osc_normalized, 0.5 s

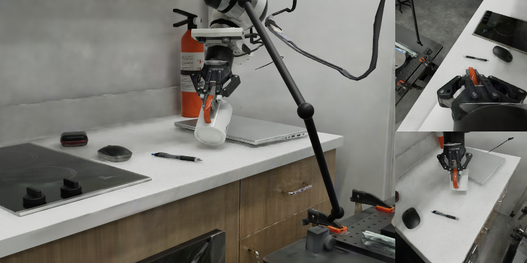R 522 118 120, -30 55 -78, 88 48 1, 16. Camera -412 1067 316, 70 -68 -20, -70 -72 0

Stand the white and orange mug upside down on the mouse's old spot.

[0.120, -0.052, 0.011, 0.455, 0.308, 0.167, 0.99]
